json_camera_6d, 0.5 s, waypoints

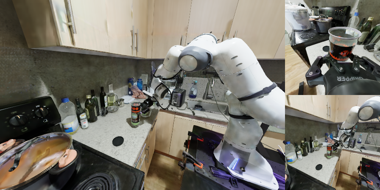R -60 137 743, -79 49 -36, -54 -31 78, 74. Camera 523, 2 -94 -33
{"arm": {"position": [-0.060, 0.137, 0.743], "rotation": [-0.270, -0.812, -0.518, -0.544, -0.315, 0.777], "gripper": 0.074}}

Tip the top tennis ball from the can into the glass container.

{"arm": {"position": [-0.056, 0.155, 0.749], "rotation": [-0.298, -0.814, -0.498, -0.538, -0.287, 0.793], "gripper": 0.034}}
